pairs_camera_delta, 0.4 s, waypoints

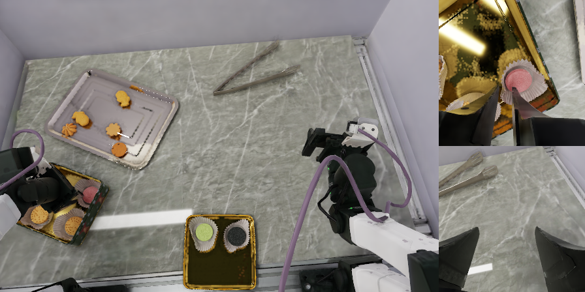R 276 -30 738, 10 -83 55, 99 12 2, 83. L -379 130 765, -4 4 100, 76 -64 6, 22. Camera 790, -2 -39 -92

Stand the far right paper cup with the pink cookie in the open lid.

R: position x=+0 y=+0 z=+0 rotation rx=+0.1 ry=+0.0 rz=+0.0 | L: position x=+0 y=+5 z=+12 rotation rx=-3.3 ry=+1.1 rz=-0.4 grip=+1
